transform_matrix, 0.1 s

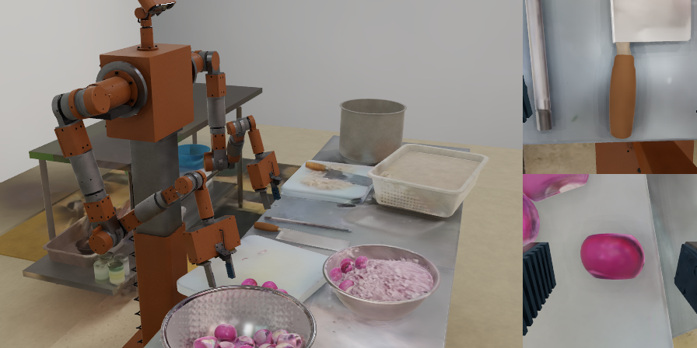R 372 -310 77, 27 -12 -95, -42 -91 0, 63. L 350 185 116, 27 -2 -96, -3 -100 1, 87. Camera 988 -1677 933, -32 88 -34, 94 34 0
right matrix: 0.867 -0.416 0.273 0.372 -0.398 -0.909 -0.122 -0.310 0.299 -0.003 -0.954 0.077; gripper: 0.063
left matrix: 0.961 -0.027 0.275 0.350 -0.023 -1.000 -0.017 0.185 0.275 0.010 -0.961 0.116; gripper: 0.087

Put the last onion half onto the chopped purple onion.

right matrix: 0.866 -0.422 0.269 0.374 -0.405 -0.907 -0.119 -0.312 0.294 -0.006 -0.956 0.067
left matrix: 0.961 -0.026 0.275 0.350 -0.022 -1.000 -0.018 0.185 0.275 0.011 -0.961 0.115; gripper: 0.088
